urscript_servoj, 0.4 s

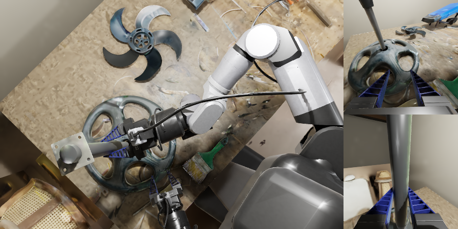R joints -85 -53 96 -115 49 37 42, 452 102 396, 57 82 0, 82 -57 1, 37. L joints 25 40 -32 -120 -16 5 61, 267 108 125, 75 -53 -40, -58 -82 0, 60. Camera 307 -32 1166, 5 -8 -100, -83 -56 0
servoj([-1.4838, -0.9295, 1.6716, -2.0103, 0.8632, 0.6528, 0.7246]) # right
rq_move(164) # right
servoj([0.4435, 0.7029, -0.5547, -2.0998, -0.2729, 0.0889, 1.0673]) # left
rq_move(107) # left

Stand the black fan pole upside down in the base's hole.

servoj([-1.4532, -0.9112, 1.6744, -1.9826, 0.8998, 0.6529, 0.7393]) # right
rq_move(255) # right
rq_move(103) # left
